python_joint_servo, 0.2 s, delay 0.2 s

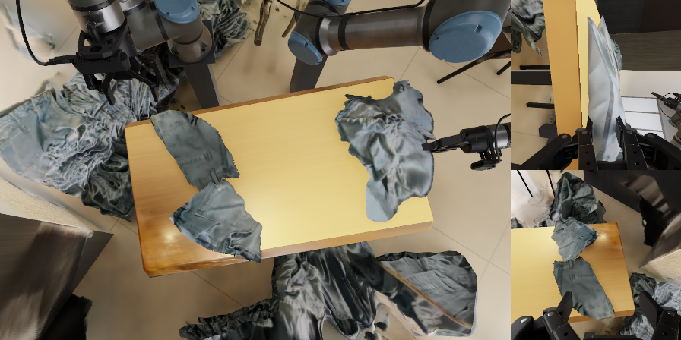R joints -74 -54 -112 -78 82 15, 371 -298 979, 48 -2 -88, -1 -100 2, 88. L joints -33 -138 -74 -135 58 82, 478 461 664, 3 -98 -17, 1 -17 98, 32. Camera 666 -75 1666, -17 2 -98, 11 99 0
right.servo_j([-1.284, -0.939, -1.954, -1.365, 1.436, 0.253])
right.gripper.move(0.088)
left.servo_j([-0.572, -2.405, -1.291, -2.360, 1.004, 1.436])
left.gripper.move(0.032)

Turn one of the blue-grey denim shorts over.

left.servo_j([-0.589, -2.205, -1.322, -2.317, 1.020, 1.315])
left.gripper.move(0.000)
